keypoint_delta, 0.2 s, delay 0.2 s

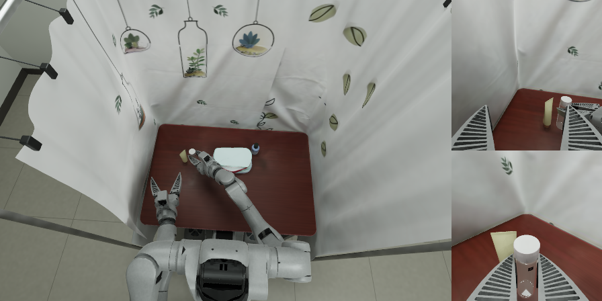R -162 1261 575, -59 50 63, 73 0 68, 33. L -263 1118 391, -17 34 92, 98 0 18, 119. Camera 1365, 2 90 43, 100 -2 0

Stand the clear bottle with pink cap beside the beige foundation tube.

R499512498505500505496499497 L500500500504500501496500499
